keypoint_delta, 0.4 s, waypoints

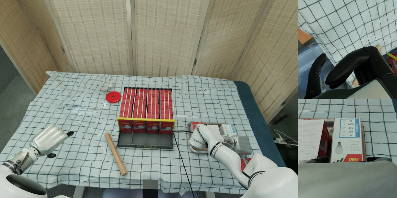R 427 778 409, 1 76 65, 100 0 -2, 75, tips -15 80 132, -25 146 140, -30 84 91, -39 83 66, -55 82 58. L -341 659 329, 7 98 21, 50 -22 84, 87, tips 2 73 139, 14 149 148, 20 81 84, 34 84 73, 49 86 63. Camera 827, 1 75 66, 100 -2 0

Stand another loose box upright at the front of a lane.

R499501500520499501478500501t501507495i499492500r500500500 L500501500503498504498500497t500501499i500498500
